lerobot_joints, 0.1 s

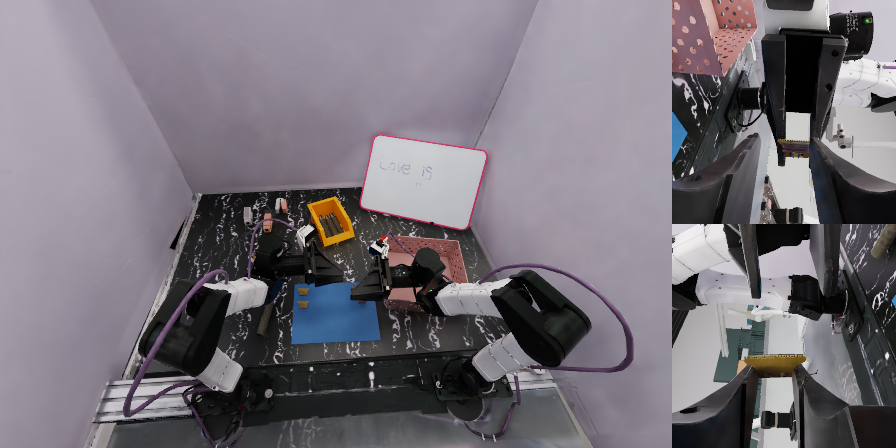R joints 31 88 27 62 -59 83, 186 -4 186, 0 100 -1, 15 -1 -99, 25. L joints -21 90 34 46 64 -74, 244 39 185, 10 -99 -6, -12 -7 99, 35. Camera -124 68 826, 64 -4 -76, -5 -100 1
{"right_j1.pos": 31.1, "right_j2.pos": 88.3, "right_j3.pos": 26.5, "right_j4.pos": 61.9, "right_j5.pos": -59.0, "right_j6.pos": 82.7, "right_grip.pos": 29, "left_j1.pos": -20.7, "left_j2.pos": 89.8, "left_j3.pos": 34.3, "left_j4.pos": 45.7, "left_j5.pos": 63.9, "left_j6.pos": -74.2, "left_grip.pos": 41}

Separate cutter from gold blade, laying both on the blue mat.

{"right_j1.pos": 31.1, "right_j2.pos": 88.3, "right_j3.pos": 26.5, "right_j4.pos": 61.9, "right_j5.pos": -59.0, "right_j6.pos": 82.7, "right_grip.pos": 0, "left_j1.pos": -22.9, "left_j2.pos": 90.7, "left_j3.pos": 32.0, "left_j4.pos": 54.1, "left_j5.pos": 65.8, "left_j6.pos": -77.4, "left_grip.pos": 41}
